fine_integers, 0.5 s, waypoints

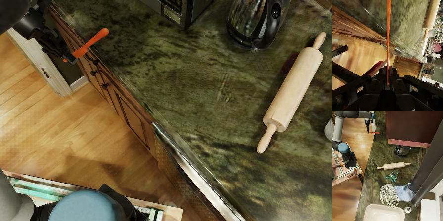R 272 360 51, 3 -87 -50, 19 -49 85, 3. Camera 82 -119 798, 28 21 -94, 60 -80 0
27166,35951,5145,20831,2178,-876,295

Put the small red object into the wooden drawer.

18137,35921,8780,20769,8824,-2166,1
